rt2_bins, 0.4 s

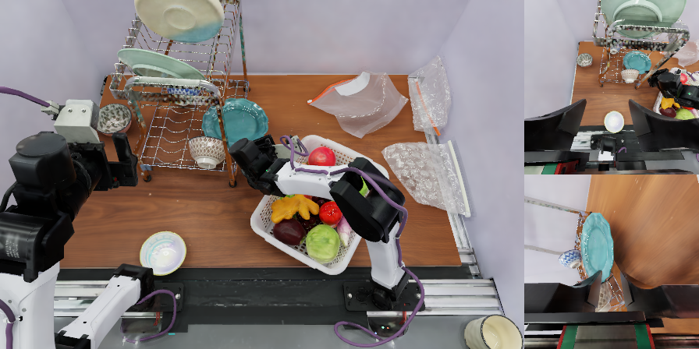R 398 37 90, 86 -4 -51, -48 -42 -77, 38. L 185 295 388, 91 0 -42, -1 -100 -1, 86. Camera -171 13 954, 49 -1 -87, 0 -100 1

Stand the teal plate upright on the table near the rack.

0 144 125 118 128 129 128 142 128 128 128 128 128 128 0
